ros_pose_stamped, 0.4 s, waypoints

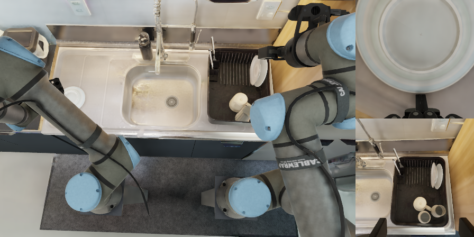R 380 -315 598, 46 1 -89, 0 -100 -1, 88. L 434 619 15, -4 7 -100, -86 -52 0, 0. Camera -13 -42 1204, 31 2 -95, 3 -100 -1
right_pose: {position: {x: 0.3800, y: -0.3145, z: 0.5978}, orientation: {x: -0.972, y: 0.003, z: -0.236, w: 0.006}}
right_gripper: {position: 0.0876}
left_pose: {position: {x: 0.4336, y: 0.6188, z: 0.0155}, orientation: {x: -0.870, y: 0.492, z: 0.037, w: 0.021}}
left_gripper: {position: 0.0000}

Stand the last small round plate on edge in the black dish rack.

right_pose: {position: {x: 0.3800, y: -0.3145, z: 0.5979}, orientation: {x: -0.972, y: 0.003, z: -0.236, w: 0.006}}
left_pose: {position: {x: 0.4353, y: 0.6178, z: 0.0131}, orientation: {x: -0.870, y: 0.492, z: 0.038, w: 0.022}}
left_gripper: {position: 0.0003}
